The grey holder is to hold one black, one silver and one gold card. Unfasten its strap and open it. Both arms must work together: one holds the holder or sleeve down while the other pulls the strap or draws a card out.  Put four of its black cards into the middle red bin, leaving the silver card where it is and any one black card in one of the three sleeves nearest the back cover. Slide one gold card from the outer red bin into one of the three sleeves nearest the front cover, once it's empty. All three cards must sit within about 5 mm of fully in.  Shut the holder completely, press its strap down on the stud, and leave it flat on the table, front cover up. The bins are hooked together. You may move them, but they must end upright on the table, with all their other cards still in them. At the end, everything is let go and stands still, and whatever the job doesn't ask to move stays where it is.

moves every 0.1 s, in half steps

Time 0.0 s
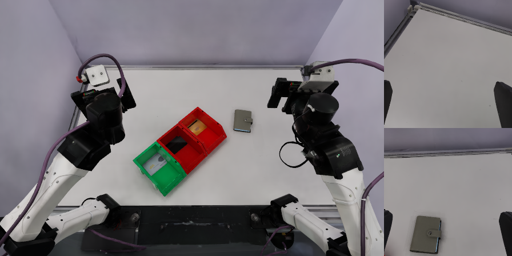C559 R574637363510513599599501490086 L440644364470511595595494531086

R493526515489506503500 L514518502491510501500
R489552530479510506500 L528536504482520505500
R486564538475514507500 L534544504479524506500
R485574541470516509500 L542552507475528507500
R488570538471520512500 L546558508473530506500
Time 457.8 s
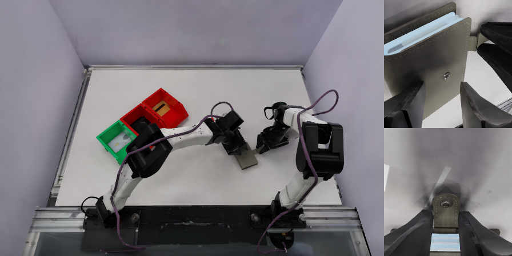C559 R576738359497600497534498406020 L556729356557579523573439529029

R503504499 L492500504505500491490
R503504499 L493506502504500493490
R503504499 L491514501504500493490
R503504499 L494518500504500495490
R503504499 L491522501503500497492
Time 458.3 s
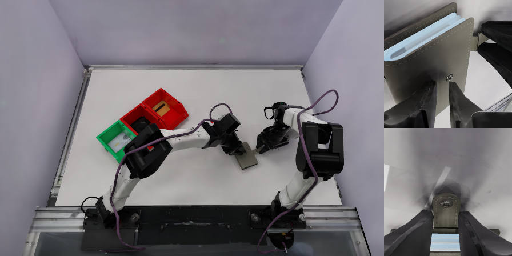C559 R576738359497600497534498406020 L556730356561576525570434528012

R503504499 L491526501502500501494
R503504499 L491530501499500502495
R503504499 L489526501499500504495
R503504499 L491524501
R503504499501500498515 L491522501
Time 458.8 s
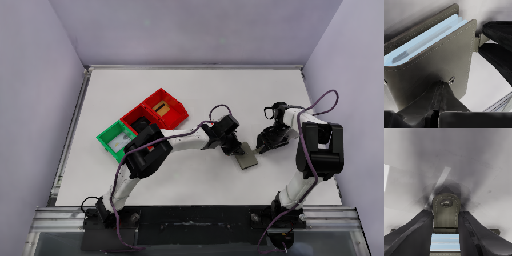C559 R576738359497600497534498406020 L556731355563574525569433527000

R503504499501500498515 L489524501
R503502499501500498513 L489524501500500506505
R501494496 L491516501
R502496494 L492516500
R502496494 L492516500
R502496494 L492516500
R502496494 L492516500
R502496494 L492516500
R506476495494500506500 L492516500
R509454497491498514500 L492514500
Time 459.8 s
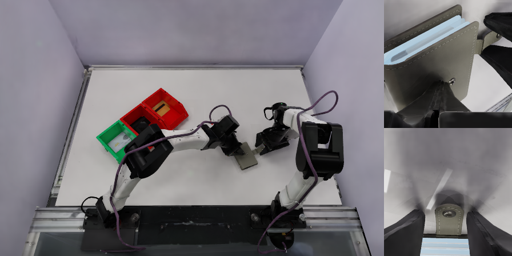C559 R576739360497600498534499406033 L556732355562574525569433527000

R524446505488498524492 L492514500
R529442509486498531492 L492516500
R527448506485496533484 L492516500
R517456499485494533484 L492516500
R508460494489492530486 L492514500
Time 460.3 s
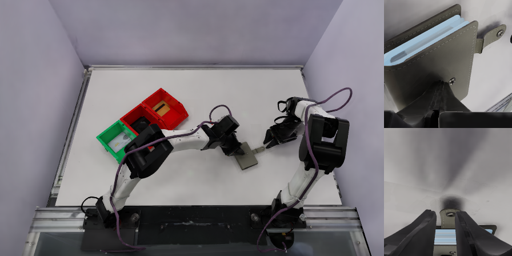C559 R583735363486599492533497406013 L556732355563574525569433527000

R504460493489494528490 L492514500
R504460493492494525492 L492514500
R504460495493496523494 L492514500
R503462497493496523500 L492514500
R504462499493498523500 L492514498
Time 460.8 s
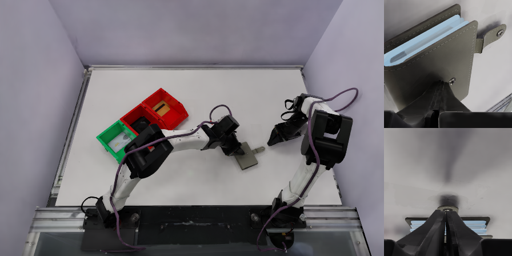C559 R586733364477597488534497406000 L556732355563574525569433526000

R501464498494498519500 L492514498
R495464494495498515500 L492514500
R492464491498498512500 L492512498
R492464493498498512500 L492514498
R491466495499500510500 L492514500
